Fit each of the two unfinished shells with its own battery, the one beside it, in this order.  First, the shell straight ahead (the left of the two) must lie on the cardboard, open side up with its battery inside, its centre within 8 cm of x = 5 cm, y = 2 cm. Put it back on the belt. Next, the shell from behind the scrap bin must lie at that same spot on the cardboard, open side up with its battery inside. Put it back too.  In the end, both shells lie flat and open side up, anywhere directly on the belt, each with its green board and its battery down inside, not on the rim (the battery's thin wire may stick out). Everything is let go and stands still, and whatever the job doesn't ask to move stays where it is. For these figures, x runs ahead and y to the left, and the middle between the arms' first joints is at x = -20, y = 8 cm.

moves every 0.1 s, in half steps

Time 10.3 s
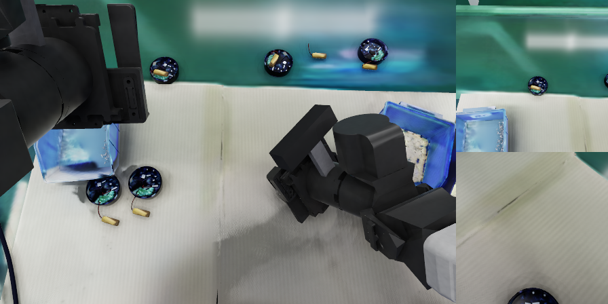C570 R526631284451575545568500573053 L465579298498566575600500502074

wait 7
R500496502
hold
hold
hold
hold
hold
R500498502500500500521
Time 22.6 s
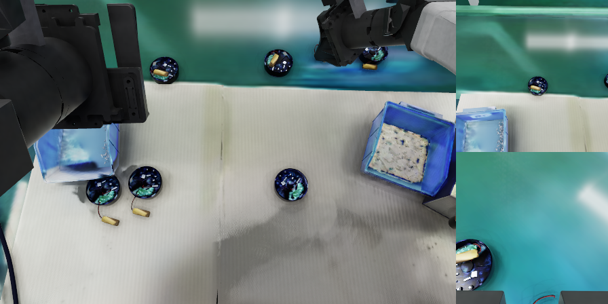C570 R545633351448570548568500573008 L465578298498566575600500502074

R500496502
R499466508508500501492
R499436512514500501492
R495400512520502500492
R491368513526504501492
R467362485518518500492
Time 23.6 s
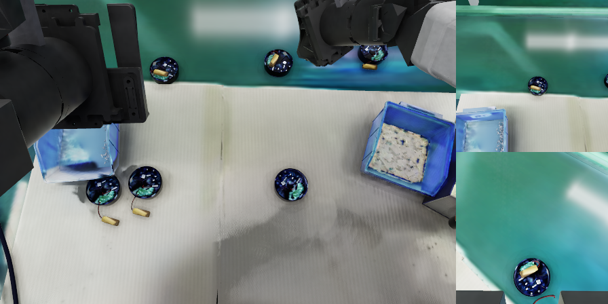C570 R529614334459572556581500559008 L465578298498566575600500502074

R432494332483602506492
R464490336499612512492
R487486344513616515492
R515490367524610520492
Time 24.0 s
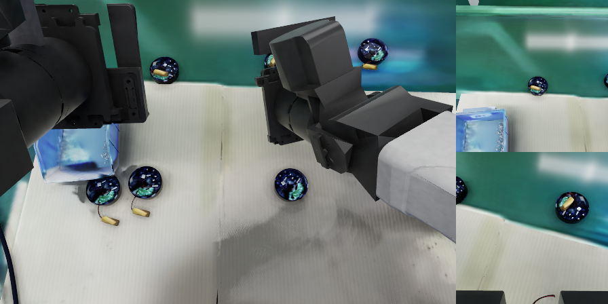C570 R518615302485576563598503520008 L465578298498566575600500502074

R531496389532604523492
R538502421532586521492
R538504445532570517492
R530516477521550508492
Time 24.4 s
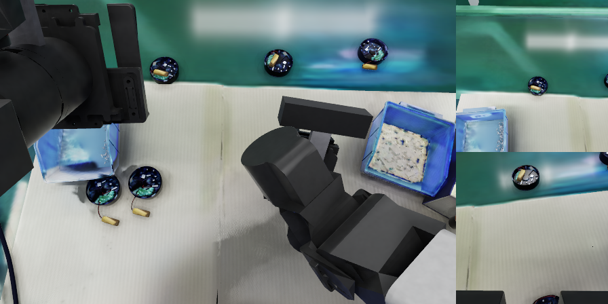C570 R522618286507568573598508484008 L465578298498566575600500502074

R525532492510532501492
R516522504506520499492
R510522501502512498492
R506514501502506500492
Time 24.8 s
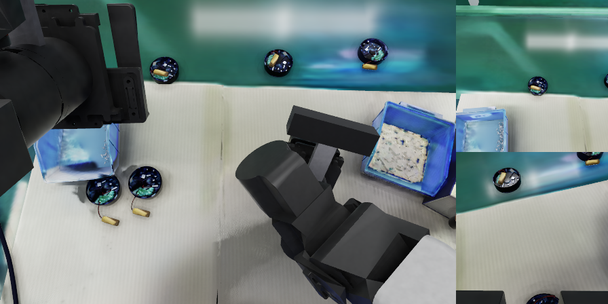C570 R524620286514566573596508475008 L465578298498566575600500502074

R504510500
R502510498
R502510498
R504518498500504496492
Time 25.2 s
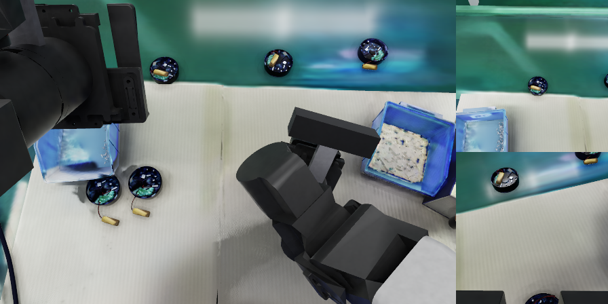C570 R524621286515566574596508474008 L465578298498566575600500502074

R504524496497502494492
R505532494493500491492
R505536492491500491492
R505532492493500493492
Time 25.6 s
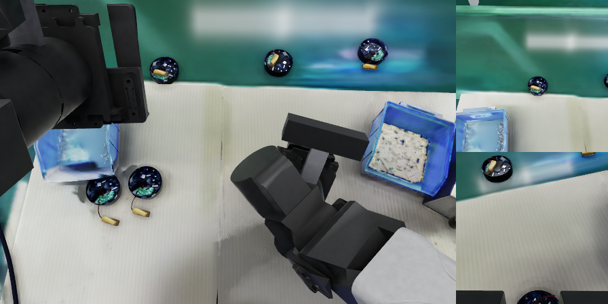C570 R525626285518568571596503473008 L465578298498566575600500502074

R503526494495500493492
R502516496
R500510498
R498504500
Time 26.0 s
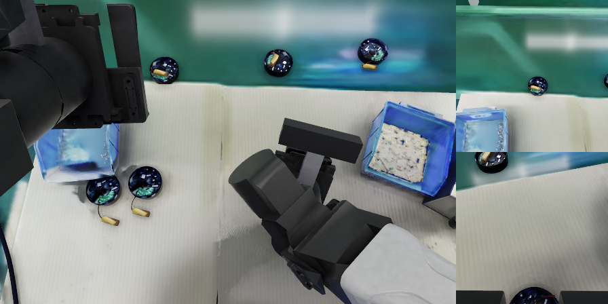C570 R526629284520569569596500472008 L465578298498566575600500502074

hold
hold
hold
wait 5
R500500500498500500514
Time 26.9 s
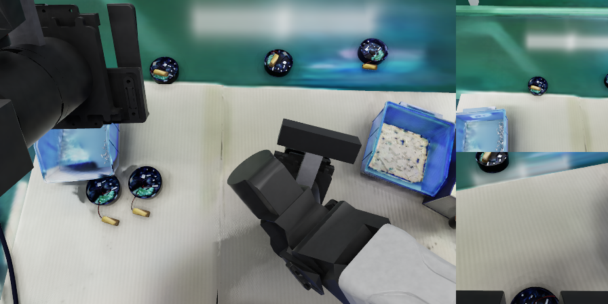C570 R526629284520569569596500473008 L465578298498566575600500502074

R500500500498500500507
R500500500498500500506
R500498500500500500494
hold
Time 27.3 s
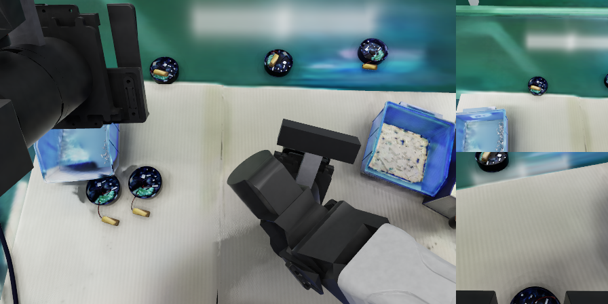C570 R526629284520569569596500473014 L465578298498566575600500502074

hold
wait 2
R496476504505500507500
R491456509511500511500
R487428509516496518500
